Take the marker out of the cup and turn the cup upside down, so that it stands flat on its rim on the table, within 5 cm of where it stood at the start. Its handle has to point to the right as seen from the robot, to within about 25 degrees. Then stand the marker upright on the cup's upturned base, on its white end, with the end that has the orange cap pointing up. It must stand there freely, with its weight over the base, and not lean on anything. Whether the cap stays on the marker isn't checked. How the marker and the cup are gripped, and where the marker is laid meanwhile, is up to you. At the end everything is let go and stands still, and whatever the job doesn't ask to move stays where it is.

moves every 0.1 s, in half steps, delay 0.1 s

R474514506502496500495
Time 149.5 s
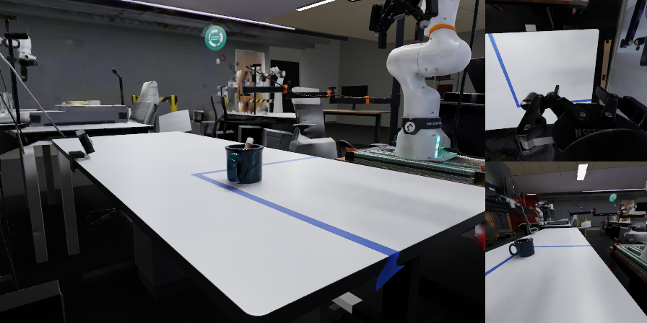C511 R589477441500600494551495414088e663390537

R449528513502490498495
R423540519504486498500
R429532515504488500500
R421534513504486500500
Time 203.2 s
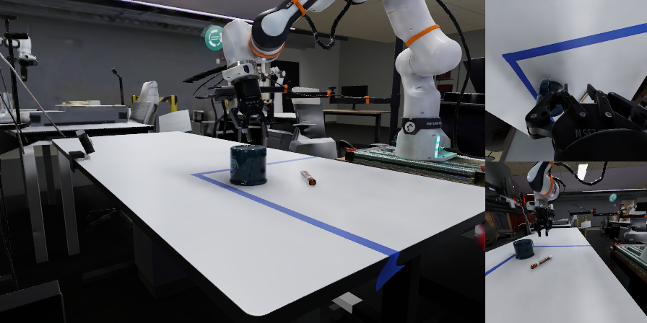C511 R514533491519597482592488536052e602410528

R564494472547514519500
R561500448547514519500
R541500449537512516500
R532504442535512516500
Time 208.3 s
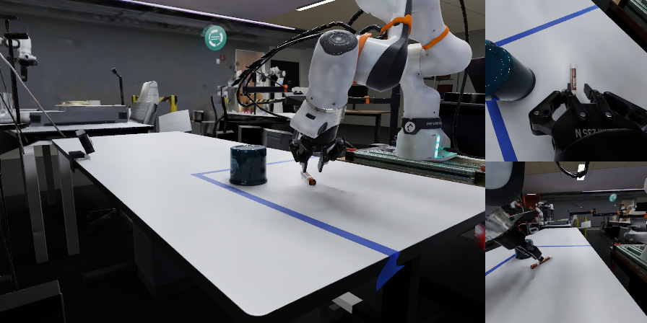C511 R545550459500581559600498504038e609421491

R492526507496500506500
R490524507496500506500
R490524507496500506500
R490524507496502504500
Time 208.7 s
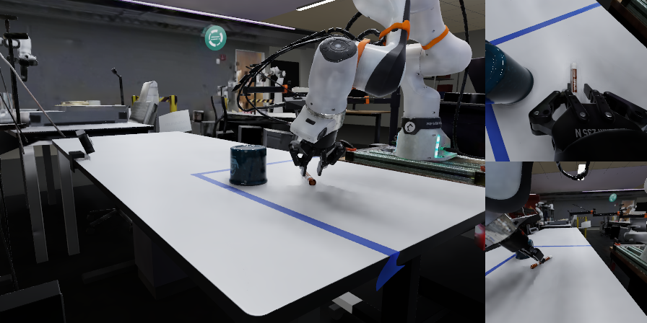C511 R545553461499581559600498505038e608422491

R490520505496502504500
R490516501496502504500
R490512497496502506500
R490510495496502506500
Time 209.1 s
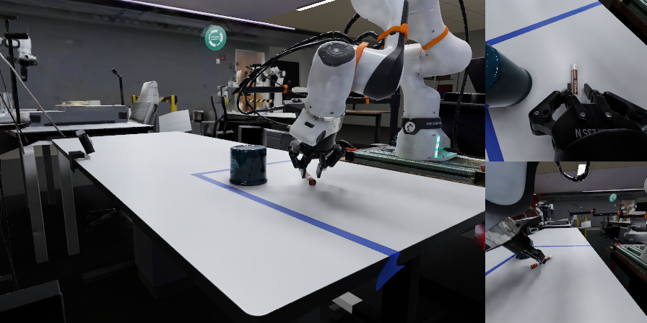C511 R545554461499581558600498504038e608422491

R490510495496502506500
R492508497
R496506500
hold
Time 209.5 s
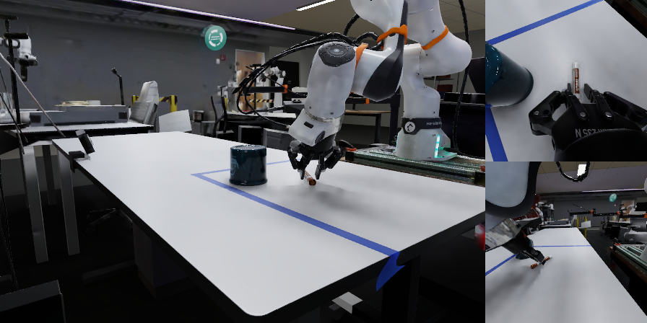C511 R544555461498582557600500504038e608422491

hold
hold
hold
hold
R500498500500498500463
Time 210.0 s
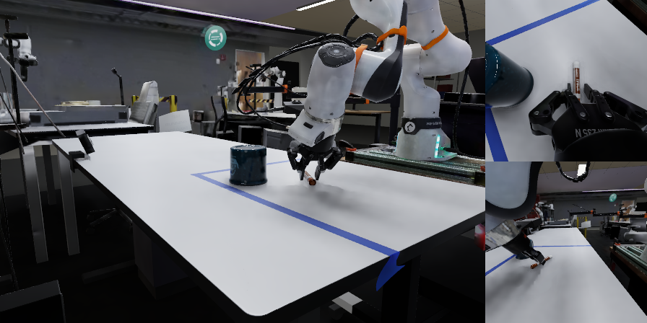C511 R544555461498582557600500503038e608422491

R500498500500498500463
R500498500500500498466
R502498500500500498476
R502498500500500498484
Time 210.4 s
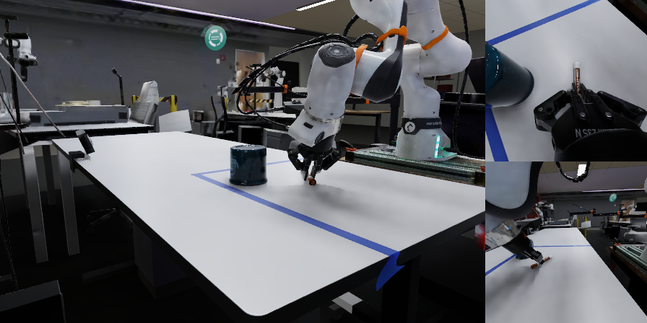C511 R544555461498582557600500504017e608421491

R502498500500500498484
R502498500500500498484
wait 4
R498458500486500497490
R494418498470500498490
R486390497456500497490
R482374503446500497490
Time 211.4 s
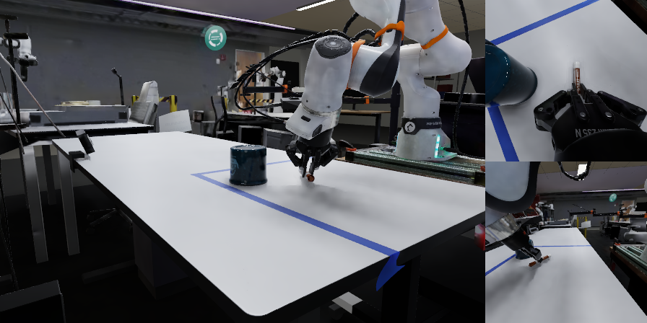C511 R540547460498589546600500504017e610415498

R479378509444500496490
R479390509442500498490
R478404507442500498490
R478410503444500498490
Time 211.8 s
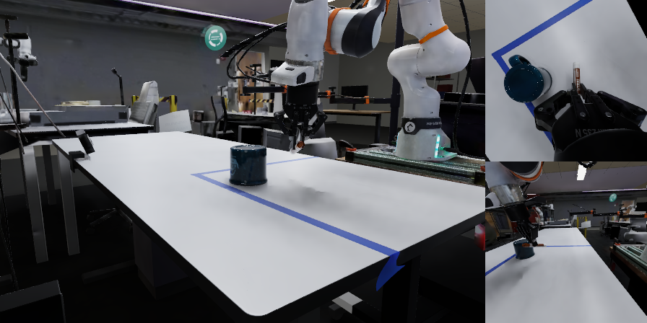C511 R534532461500597523600500503017e615405509

R472420500444498498490
R468426496444498498490
R460442495444498500490
R456456495444500500490
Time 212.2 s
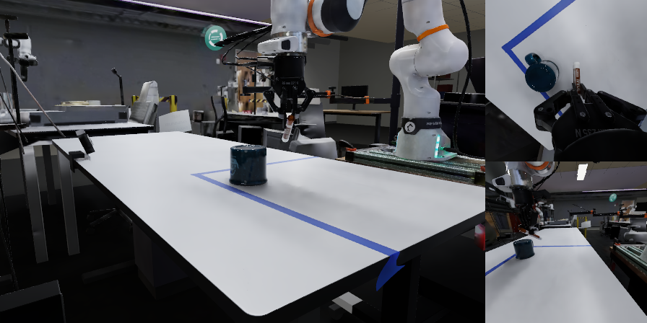C511 R528520461502600494600499503017e618400518

R450468495444500500490
R448476495446500501490
R442478492446498503490
R439480490446498503490
